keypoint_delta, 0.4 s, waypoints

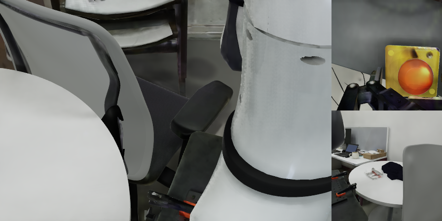R 244 695 502, -1 97 -24, -100 1 4, 88. Camera 795, 0 75 66, 100 0 0

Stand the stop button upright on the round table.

R500501497499501502499499499
